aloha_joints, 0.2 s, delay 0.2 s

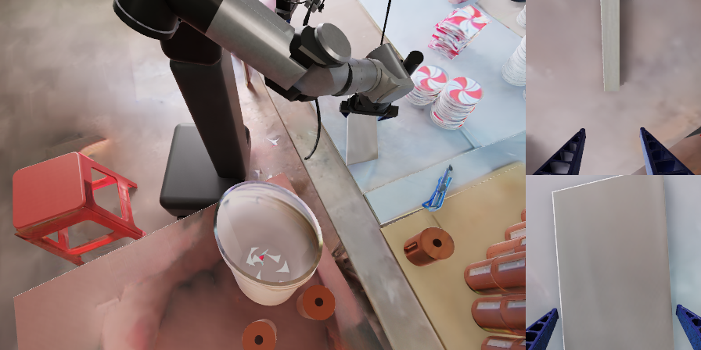R joints -65 -23 73 -42 -87 51 -147, 433 -65 28, 3 34 -94, 99 -10 -1, 102. L joints -15 69 -51 -130 43 74 47, 172 265 92, 2 -1 -100, -36 -93 0, 49. Camera 186 -665 850, -7 42 -91, 100 6 -5
[-0.268, 1.212, -0.890, -2.266, 0.749, 1.285, 0.826, 0.47, -1.131, -0.393, 1.272, -0.740, -1.520, 0.888, -2.560, 0.99]

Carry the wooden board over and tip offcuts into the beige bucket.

[-0.268, 1.212, -0.890, -2.266, 0.749, 1.285, 0.826, 0.49, -1.164, -0.541, 1.287, -0.996, -1.490, 0.933, -2.410, 1.00]
